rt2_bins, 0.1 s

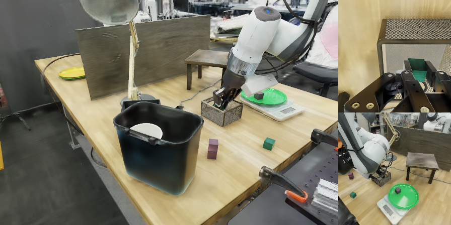R 486 -18 42, 33 0 -95, 2 100 1, 25. Camera 24 560 428, 70 -52 -50, -60 -80 -2

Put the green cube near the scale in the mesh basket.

0 128 128 128 128 128 128 254
